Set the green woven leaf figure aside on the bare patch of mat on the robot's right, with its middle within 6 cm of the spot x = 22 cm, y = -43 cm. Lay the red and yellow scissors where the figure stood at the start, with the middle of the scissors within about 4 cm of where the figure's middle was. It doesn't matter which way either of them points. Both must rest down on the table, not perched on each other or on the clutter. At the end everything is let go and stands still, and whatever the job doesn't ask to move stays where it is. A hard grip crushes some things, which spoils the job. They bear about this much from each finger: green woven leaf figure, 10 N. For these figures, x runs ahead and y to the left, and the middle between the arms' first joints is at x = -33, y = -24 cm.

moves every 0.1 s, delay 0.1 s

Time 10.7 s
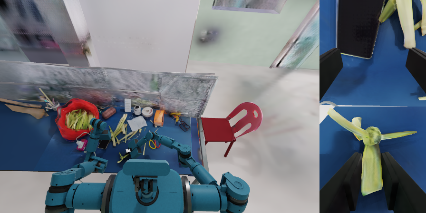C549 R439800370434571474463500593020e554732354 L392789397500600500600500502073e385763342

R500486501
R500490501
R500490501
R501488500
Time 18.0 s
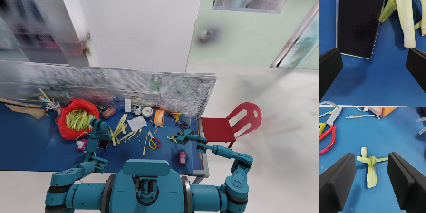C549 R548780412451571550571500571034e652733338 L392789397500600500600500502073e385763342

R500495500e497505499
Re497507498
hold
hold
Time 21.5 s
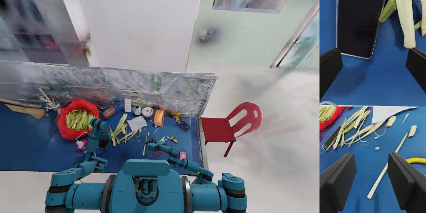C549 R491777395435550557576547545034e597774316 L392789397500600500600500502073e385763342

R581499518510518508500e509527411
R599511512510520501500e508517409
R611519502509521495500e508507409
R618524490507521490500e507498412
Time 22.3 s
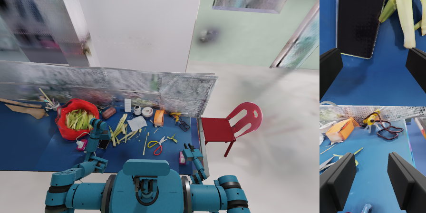C549 R580787388487536593598517508034e602777247 L392789397500600500600500502073e385763342

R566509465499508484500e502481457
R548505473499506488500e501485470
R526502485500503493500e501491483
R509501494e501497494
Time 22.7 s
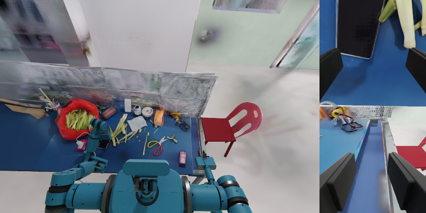C549 R602790377502537593600499499034e603771232 L392789397500600500600500502073e385763342

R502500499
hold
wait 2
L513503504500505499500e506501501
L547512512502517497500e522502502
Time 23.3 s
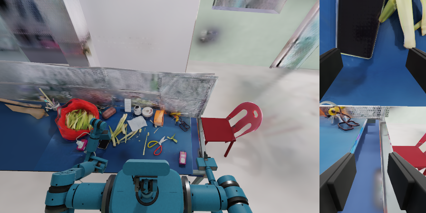C549 R602790377502537593600498499034e603770231 L394790397501600500600499499073e389763342

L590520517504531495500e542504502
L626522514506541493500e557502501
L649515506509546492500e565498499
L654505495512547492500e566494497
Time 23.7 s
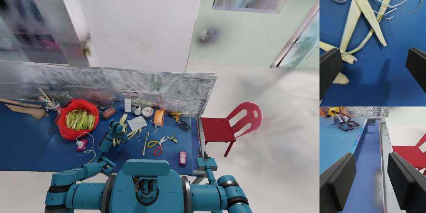C549 R602790377502537593600498499034e603770231 L445798404513599507581494442073e408763342

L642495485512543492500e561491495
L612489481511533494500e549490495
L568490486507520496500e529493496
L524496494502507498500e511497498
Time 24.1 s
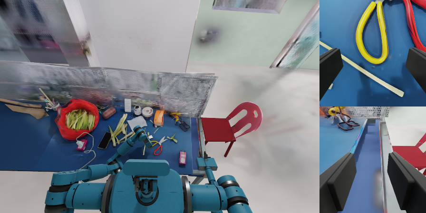C549 R602790377502537593600498499034e603770231 L494795397527595513541500409073e428760340

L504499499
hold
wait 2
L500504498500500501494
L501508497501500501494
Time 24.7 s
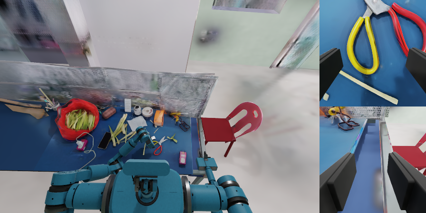C549 R602790377502537593600498499034e603770231 L494795397527595513541500409069e428760340

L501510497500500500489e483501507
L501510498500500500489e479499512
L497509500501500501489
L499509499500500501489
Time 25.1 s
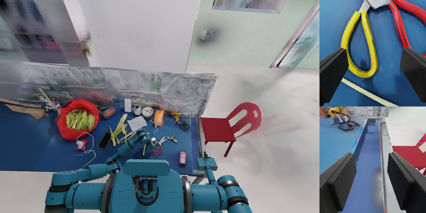C549 R602790377502537593600498499034e603770231 L495799396527595513542501409055e424761342

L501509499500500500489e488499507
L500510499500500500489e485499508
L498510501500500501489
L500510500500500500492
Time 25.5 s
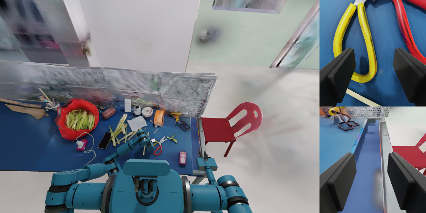C549 R602790377502537593600498499034e603770231 L495804396527595513542501409038e420761343

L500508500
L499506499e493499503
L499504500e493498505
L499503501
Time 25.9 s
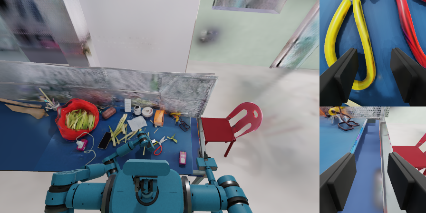C549 R602790377502537593600498499034e603770231 L495806395527595513541501409036e419761343

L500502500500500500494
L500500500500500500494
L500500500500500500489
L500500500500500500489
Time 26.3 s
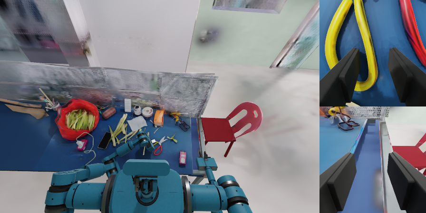C549 R602790377502537593600498499034e603770231 L495807396527595513541501409026e418761344

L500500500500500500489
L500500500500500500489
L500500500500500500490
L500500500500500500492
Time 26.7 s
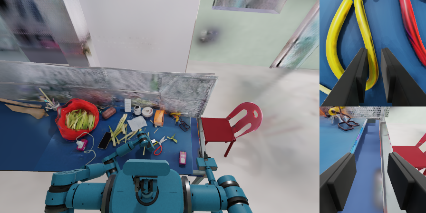C549 R602790377502537593600498499034e603770231 L495807396527595513542501409011e418761344

L500500500500500500494
L500500500500500500495
L500500500500500500495
L500498500500500500504
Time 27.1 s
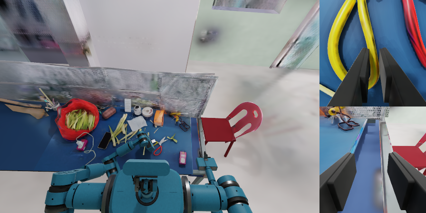C549 R602790377502537593600498499034e603770231 L495807396527595513542501409011e418761344

L500495500
L500491500
L500487500
L501486500
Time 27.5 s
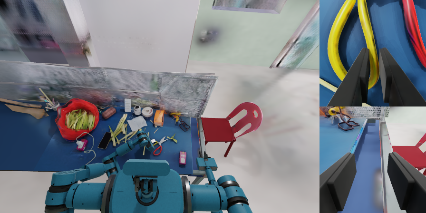C549 R602790377502537593600498499034e603770231 L494804395526596513541501409011e419760345

L501490501
L501490501e497494508
L500487500e497493509
L499486501
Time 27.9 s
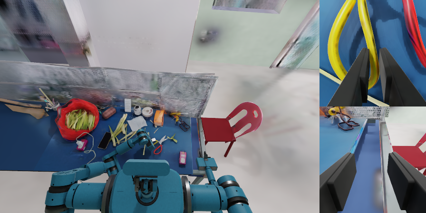C549 R602790377502537593600498499034e603770231 L495798395527595513542501409011e419758347

L500486501
L501488500
L501488500
L500486500
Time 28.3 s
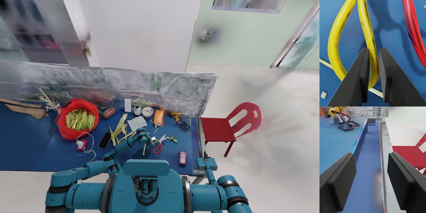C549 R602790377502537593600498499034e603770231 L495793395526596513541501409011e419756349

L500486501
L501493501e497494507
L501498500e496496505
hold
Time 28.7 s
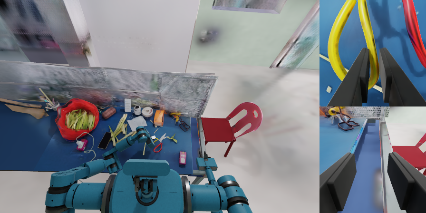C549 R602790377502537593600498499034e603770231 L495790395526596513542501409011e419754351

hold
hold
L498500500e499500500
L493502500500502501500e496502499
L485504499499505501500e493504498
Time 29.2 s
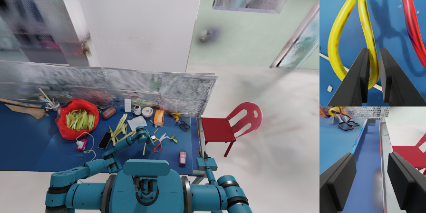C549 R602790377502537593600498499034e603770231 L494790395526596513540502408011e418754351

L479505498498508501500e489506496
L472506498498510501500e486508496
L467506497498511501500e483509494
L463507496498512501500e481510493
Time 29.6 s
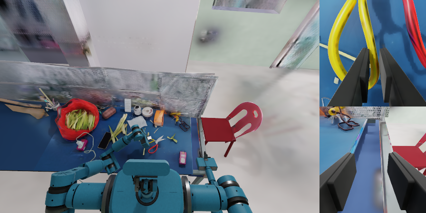C549 R602790377502537593600498499034e603770231 L482792395526596506525500403011e412757349

L460507495498513500500e480510492
L456507494498514500500e478510491
L454507493498516500500e477510491
L453505491499516499500e477509490
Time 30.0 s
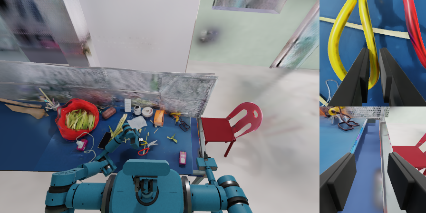C549 R602790377502537593600498499034e603770231 L463795392525597498501497400011e403761346

L453504490499516499500e476509488
L453503490500516499500e477508489
L455502489501515498500e478508488
L458502488500514498500e479507488
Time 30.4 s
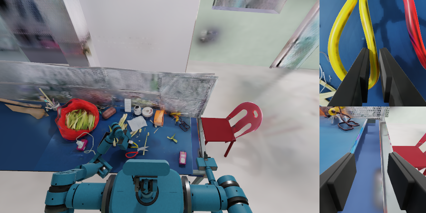C549 R602790377502537593600498499034e603770231 L442796387526596491475498403011e393765341

L461501489501513498500e481505490
L465500490501512498500e483504490
L470499490501511499500e486503492
L476499492501509499500e489502493
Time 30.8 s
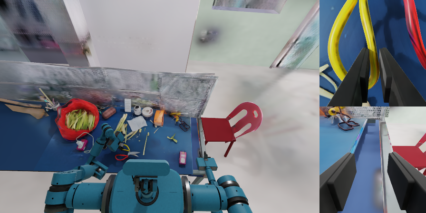C549 R602790377502537593600498499034e603770231 L427796383526596487456500410011e386767337

L483500494501506499500e492502495
L491500497e495501497
L497500499e498500499
hold
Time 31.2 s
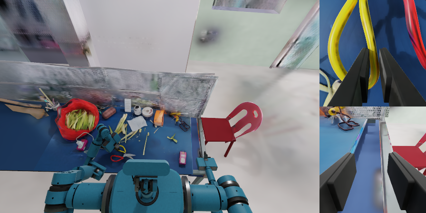C549 R602790377502537593600498499034e603770231 L422796381526596487452501413011e383768335

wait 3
L499504500
L500508500
L500510499
L500510499
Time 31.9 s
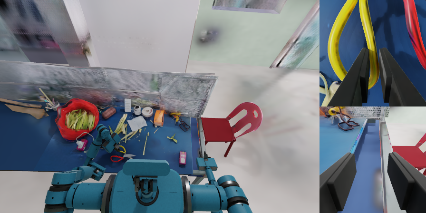C549 R602790377502537593600498499034e603770231 L422799381526596487451501413011e382769333

L500510500
L499510500
L499510499
L500510499
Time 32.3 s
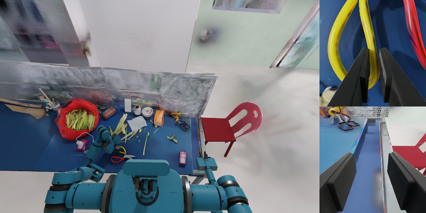C549 R602790377502537593600498499034e603770231 L422803381526596487451501413011e381770332

L500509500
L500507500
L500504499
L500503499
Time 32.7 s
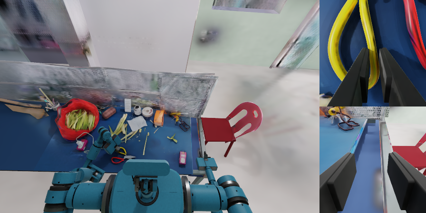C549 R602790377502537593600498499034e603770231 L422806381526596487451501413011e381770330

L499501500500501500516
L499500500500501500516
L500500500500500500507e505501500
Le506501500
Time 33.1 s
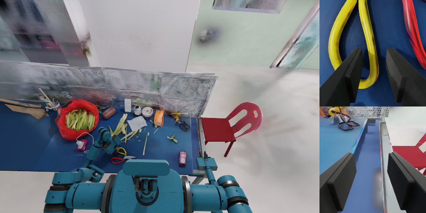C549 R602790377502537593600498499034e603770231 L422806381526596487450501413026e381771330

hold
hold
L500497500500500500508
L500495500500500500508
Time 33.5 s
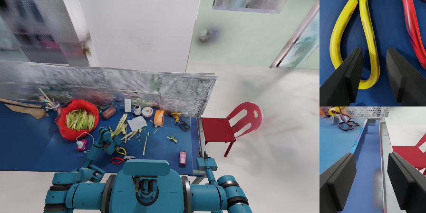C549 R602790377502537593600498499034e603770231 L422806381526596486450501413031e382771330

L500492499500498500517
L500488498500496500515
L500492497500496500528
L500497496500495500524
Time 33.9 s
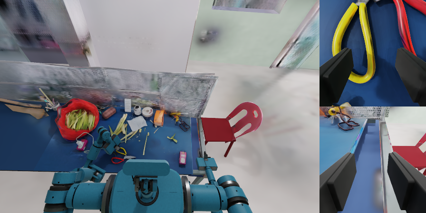C549 R602790377502537593600498499034e603770231 L422802380526596488455501410066e383771330

L500498495500495500511
L500498496500496500500
L500499497500496500500
L500499497500496500500e510504494
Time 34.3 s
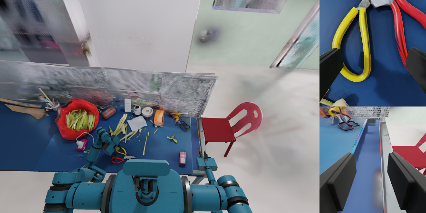C549 R602790377502537593600498499034e603770231 L422801378527596489461501408072e384772328

L500499497500497500500e511504495
L501499497500497499500
L501499498
L500500498500498500500
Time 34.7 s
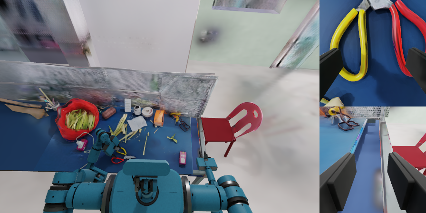C549 R602790377502537593600498499034e603770231 L422801377528596491465501407072e387773327

L500500498500497500500
L500500497500497500500
L500500497
L500501497500498500500
